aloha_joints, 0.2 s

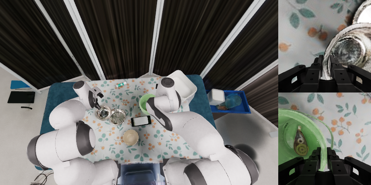R joints 3 -11 11 -147 4 136 -23, 422 -142 193, 0 1 -100, -19 -98 -1, 10. L joints 16 9 -6 -141 -7 142 18, 447 318 91, -10 -11 -99, -71 -68 15, 11. Camera 70 15 1187, 41 -2 -91, -4 -100 0
[0.280, 0.150, -0.101, -2.453, -0.127, 2.472, 0.308, 0.13, 0.057, -0.198, 0.192, -2.563, 0.068, 2.367, -0.401, 0.12]

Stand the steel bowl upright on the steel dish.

[0.243, 0.083, -0.130, -2.492, -0.142, 2.431, 0.253, 0.00, 0.046, -0.308, 0.135, -2.691, 0.099, 2.393, -0.520, 0.00]
